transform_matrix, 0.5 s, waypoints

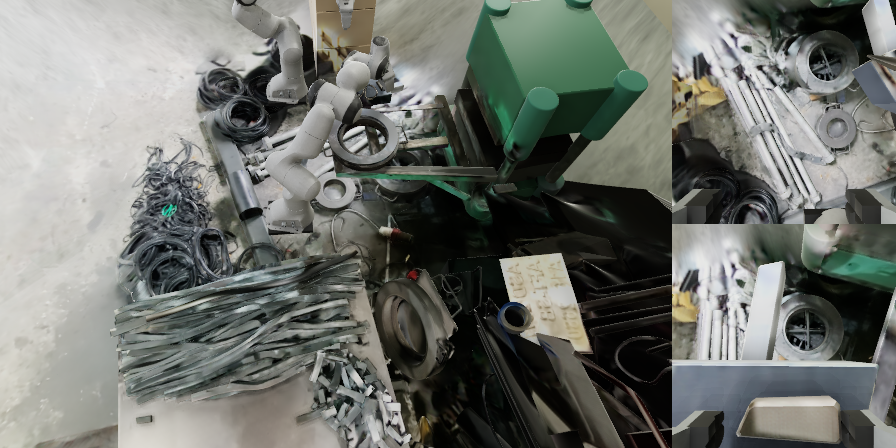R 434 239 190, 10 11 -99, 41 -91 -6, 66. L 278 523 326, 0 0 -100, -1 -100 0, 69. Camera 105 -1332 1781, 3 45 -89, 100 -7 0
right matrix: 0.908 0.407 0.100 0.434 0.397 -0.911 0.108 0.239 0.135 -0.058 -0.989 0.190; gripper: 0.066
left matrix: 1.000 -0.014 -0.004 0.278 -0.014 -1.000 -0.002 0.523 -0.004 0.002 -1.000 0.326; gripper: 0.069

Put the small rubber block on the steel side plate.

right matrix: 0.910 0.407 0.082 0.390 0.399 -0.912 0.098 0.218 0.115 -0.056 -0.992 0.301; gripper: 0.078
left matrix: 1.000 -0.008 0.001 0.277 -0.008 -1.000 -0.001 0.522 0.001 0.001 -1.000 0.327; gripper: 0.070
